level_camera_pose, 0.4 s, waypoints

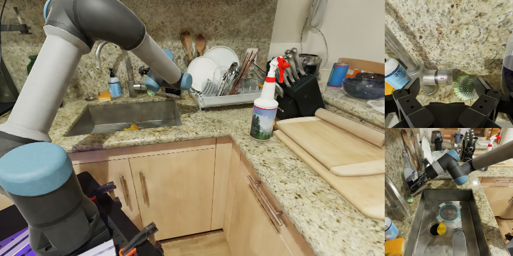R -257 270 1147, -46 48 74, 88 29 36, 85. Camera 413, 0 48 88, 100 1 0
R436568537454548574588529536085

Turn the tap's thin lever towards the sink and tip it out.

R439561531454548575589529536085
